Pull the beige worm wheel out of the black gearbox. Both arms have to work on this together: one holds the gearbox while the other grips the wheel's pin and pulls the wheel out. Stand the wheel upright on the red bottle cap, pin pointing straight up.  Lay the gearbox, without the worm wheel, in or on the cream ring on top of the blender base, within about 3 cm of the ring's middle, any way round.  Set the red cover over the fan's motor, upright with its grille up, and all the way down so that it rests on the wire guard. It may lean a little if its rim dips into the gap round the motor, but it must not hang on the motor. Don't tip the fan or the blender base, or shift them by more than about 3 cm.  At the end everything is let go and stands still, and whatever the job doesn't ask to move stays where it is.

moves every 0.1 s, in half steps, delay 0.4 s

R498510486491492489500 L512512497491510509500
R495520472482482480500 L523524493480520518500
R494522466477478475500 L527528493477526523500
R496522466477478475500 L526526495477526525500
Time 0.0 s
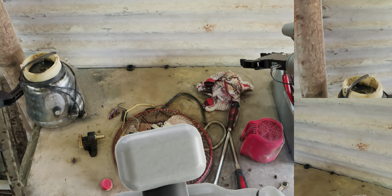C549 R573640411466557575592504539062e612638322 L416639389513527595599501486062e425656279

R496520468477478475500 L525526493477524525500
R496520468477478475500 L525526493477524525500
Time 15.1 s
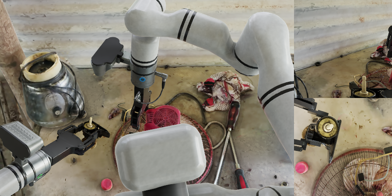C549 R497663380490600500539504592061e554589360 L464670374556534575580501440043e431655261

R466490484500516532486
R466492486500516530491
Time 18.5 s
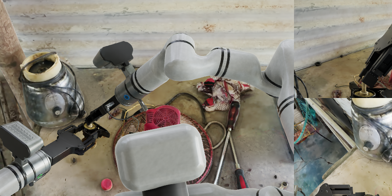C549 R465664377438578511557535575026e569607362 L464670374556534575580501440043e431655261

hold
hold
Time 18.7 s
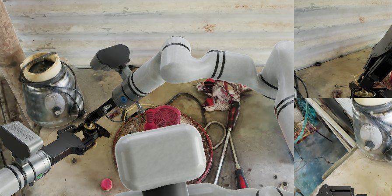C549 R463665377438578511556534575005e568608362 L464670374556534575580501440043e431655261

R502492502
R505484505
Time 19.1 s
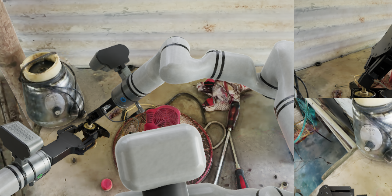C549 R463665377438578511557534575005e568608362 L464670374556534575580501440043e431655261

R507466511
R508462513
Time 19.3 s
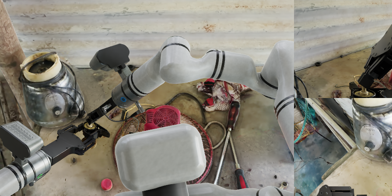C549 R464664377438578511556534575005e568607362 L464670374556534575580500440043e431655261

R507476509
R502490504
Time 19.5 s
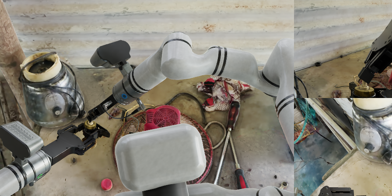C549 R464662378438578511556534575005e568606362 L464670374556534575580501440043e431655261

hold
hold
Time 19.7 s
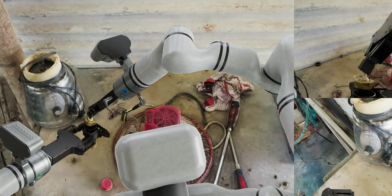C549 R465659379438578511556534575005e568604362 L464670374556534575580501440043e431655261

hold
R504500483504490498496 L471494491496494500490
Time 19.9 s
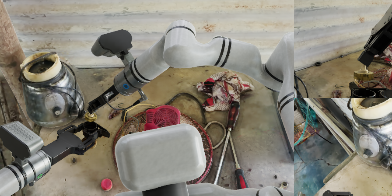C549 R465657380438578511556534575005e569603362 L464670374556534575580501440043e431655261

R508502469510482497496 L442490483494486503490
R507500473508486497496 L454492485496490502490
R508502481506490497496 L457488497496490502490
R510504479508486497496 L444478507494486503490
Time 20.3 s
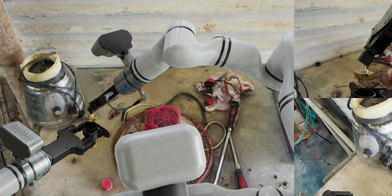C549 R466657379438578511556533576005e569603362 L463670374556534576581500441043e430654260

R509506473510484497496 L431470510495484505490
R509508475507486495496 L445464525496488504490
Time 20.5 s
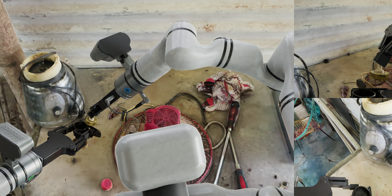C549 R466657376438578509551530580005e569603362 L457668372552536578583500445043e429653259

R509508475509484495496 L456460539496492504490
R509508475510484497496 L461456549498494504490
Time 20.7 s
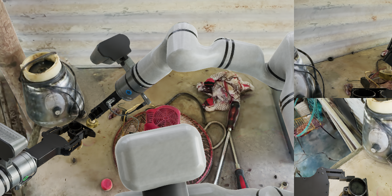C549 R467657374439579509548528583005e570602362 L453667372548538579586498448043e428652258

R506504483506488499496 L474470533
R507508487506490497496 L474470533500496504490
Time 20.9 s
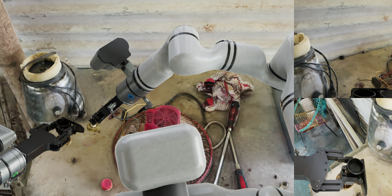C549 R467657371439579508544525586005e571602362 L446664374543540581589498454043e424650258

R506510481508488497496 L467466542496492502490
R507514475510484497496 L460456551498492504490
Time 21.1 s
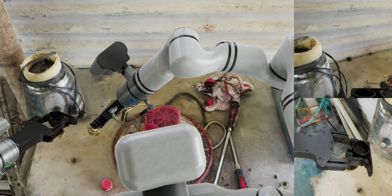C549 R468658368440580507539522590005e571602362 L442660378541541581590497456043e419648262

R504510483506490497496 L476468533
R506522479506490497496 L473470531498496504490
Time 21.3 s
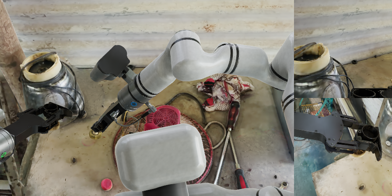C549 R469659366440580506535519592005e571602362 L439657382539542582591498458043e414646267

R508534467510484497496 L466466540496492502490
R511542456510480497496 L460454551498492504490
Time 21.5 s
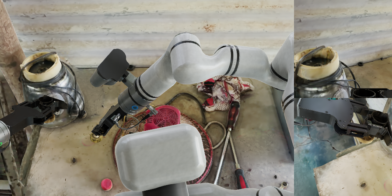C549 R470660363441581505529515594005e571602362 L434653387535543583592498462043e410644271

R505526473506486499496e502524498 L476470533
R505534475508486497496e500530496 L474470535498494504490
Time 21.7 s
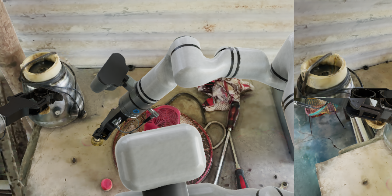C549 R470661363441581505528514595005e572603362 L433651389535544583593498462043e408642274

R507548471510482497496 L469468544496492502490
R511560458511478495496 L464456555498492504490
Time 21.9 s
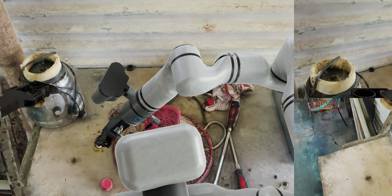C549 R471666358442582504520509597005e572605362 L428647394531545584594498466043e404638279

R505536475506486497496 L478470537498494502490
R500532482502492500496 L489482546498494502490
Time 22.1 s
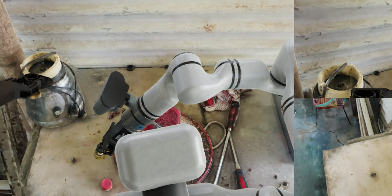C549 R471668356442582504517508598005e572607362 L426645397530546584594499467043e402636282

R499544490502496502496 L495490561496494502490
R504556485502496500496 L497482575498492502490
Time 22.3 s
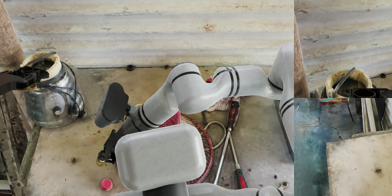C549 R473675352444583503509502600005e572610362 L422641403526547584596499471043e400632288

R501532488 L500482548e508490549
R497522494 L507496543500496502490
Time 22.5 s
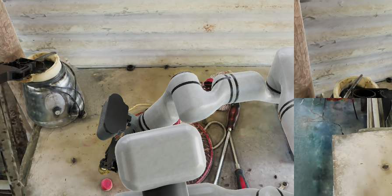C549 R473677351444583502505501600005e572613361 L421639406524548584596499473043e399630293

R496524498 L512512547
R500528500 L516510548500496500490
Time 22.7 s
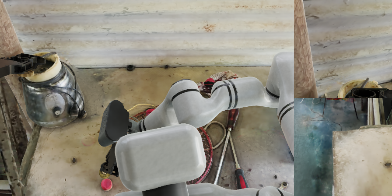C549 R473682350445583502505500600005e572615361 L420639412522550584597499475043e399628297

R500522500 L510512531
R500518500 L508520517
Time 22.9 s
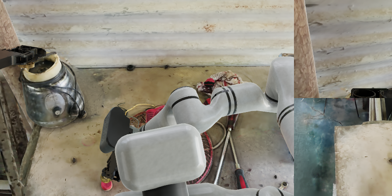C549 R473685349444583502504500600005e572618360 L420638417519550584598500478043e401627303

R500516500 L503524510
R498508500 L501514506
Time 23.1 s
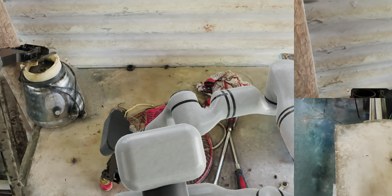C549 R473688349444583502504500600005e572619359 L421640422518551584598500479043e402627306

L500512502
L500512502
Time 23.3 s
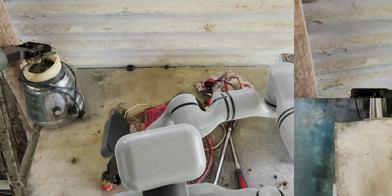C549 R474690349444583502504500600005e572620359 L422642424518550585598500479043e403628308

L500516500
L500514500
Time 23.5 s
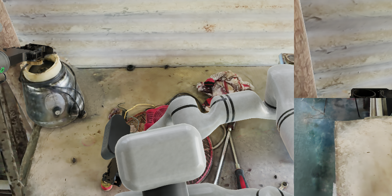C549 R474691349444583502504500600005e572621359 L422643425518550585598500479043e404629308

L498514500
L498512500
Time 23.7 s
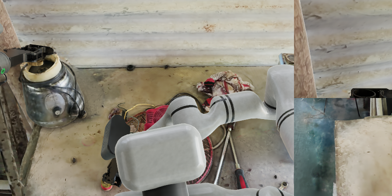C549 R474691349444583502504500600005e572621359 L422644425518550585598500480043e404630308

L498508500
hold
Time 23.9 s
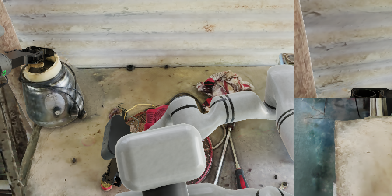C549 R473691349444583502504500600005e572621359 L422646425518550585598500480043e404631307

hold
hold
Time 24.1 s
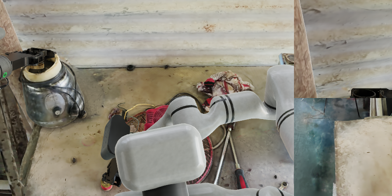C549 R473691349444583502504500600005e572621359 L422647425518550585598500479043e405631307

hold
R500500500500500500520 L500500502500500500516
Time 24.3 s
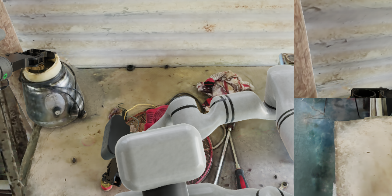C549 R473691349444583502504500600005e572621359 L422648425518550585598500480043e405632307

R500500500500500500520 L500500502500500500516
R500500500500500500516 L500498500500500500515
hold
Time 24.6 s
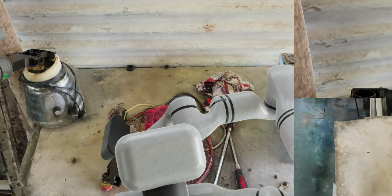C549 R473691349444583502504500600005e572621359 L422648425518550585598500480043e405632307

hold
hold
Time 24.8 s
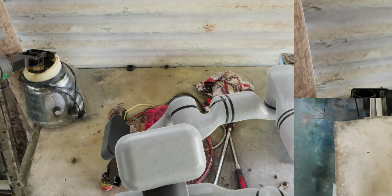C549 R473691349444583502504500600021e572621359 L422648425518550585598500480055e405632307

hold
R510486501 L498486484494500501500
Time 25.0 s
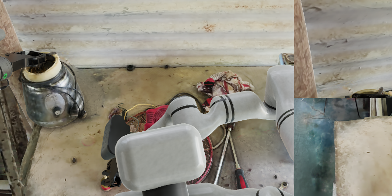C549 R473691349444583502504500600024e572621359 L422648425518550585598500480058e405632307

R520472500 L494472468490500501500
R528462501500500496500 L489462461485502506500
R532460502499500492500 L487466457477500507500
R531456504501500490500 L488468463475500507500
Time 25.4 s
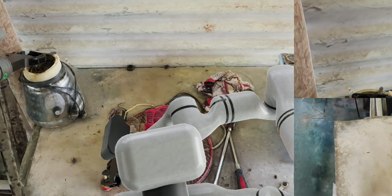C549 R474690349444583502504500600024e573620359 L422648423518552584598499480058e404630307

R529460505501500488500 L489472471479500509500
R523466503501500490500 L491480477483500506500
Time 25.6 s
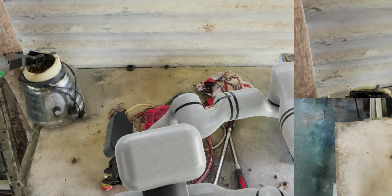C549 R476686349445583501504501600024e575618360 L422644419518556581598499479058e402626307

R519472504501500492500 L494484481486500504500
R512484503 L495490489492500501500
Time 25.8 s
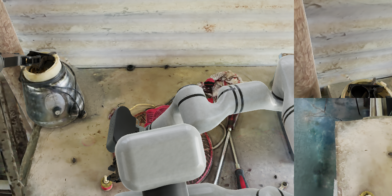C549 R479682349448585501504501600024e575613361 L421641415517564575598499479058e400619309

R516478502501498494500 L493486479484500504500
R525468503501498490500 L492482465475500507500
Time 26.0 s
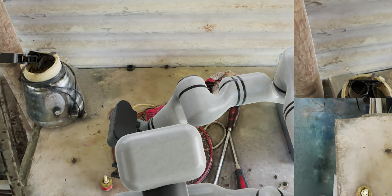C549 R482679349451587501504501600024e575609361 L420640413515569571598500479058e399614311

R517474504501500492500 L495478478484500504500
R506490503 L497486494
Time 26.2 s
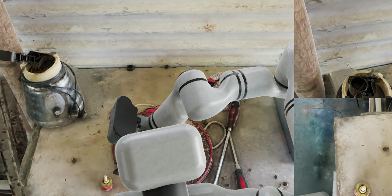C549 R483677350452588502504500600024e575607362 L419638412515571569598500479058e399610313

Re498506500
Re500508500
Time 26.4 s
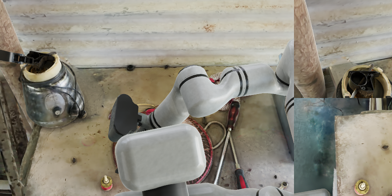C549 R485674350455589501503501600024e574604362 L419638408513578561598500479058e400606315

hold
hold
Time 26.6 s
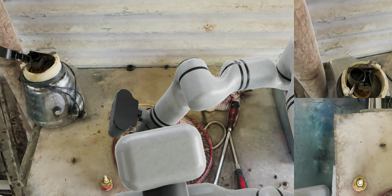C549 R486673350457590501503500600024e574602362 L418636407513579560598500479058e400603316

hold
hold
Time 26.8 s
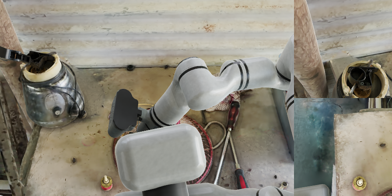C549 R486673350457590502503500600024e574603362 L418636407513579560598500479058e400603316

hold
hold
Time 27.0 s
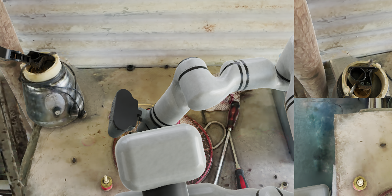C549 R486673350457590501503500600024e574603362 L418636407513579560598500479058e400603316

hold
hold
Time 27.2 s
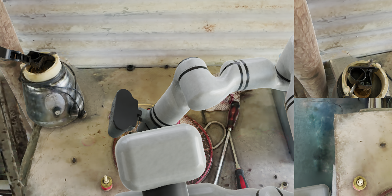C549 R486673350457590501503500600024e574603362 L418636407513579560598500479058e400603316

hold
hold
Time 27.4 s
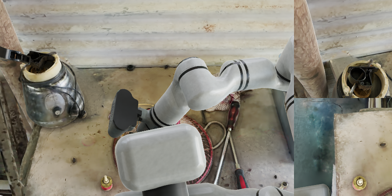C549 R486673350457590502503500600024e574603362 L418636407513579560598500479058e400603316

hold
hold
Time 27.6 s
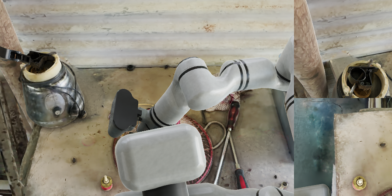C549 R486673350457590502503500600024e574603362 L418636407513579560598500479058e400603316

hold
hold
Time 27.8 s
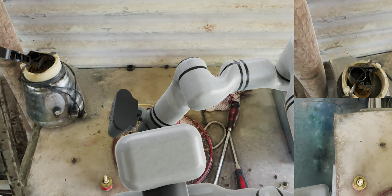C549 R486673350457590502503500600024e574603362 L418636407513579560598500479058e400603316

hold
hold
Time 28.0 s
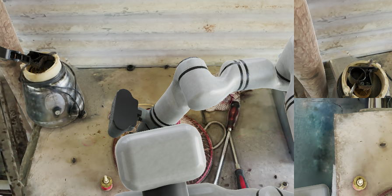C549 R486673350457590502503500600024e574603362 L418636407513579560598500479058e400603316

done
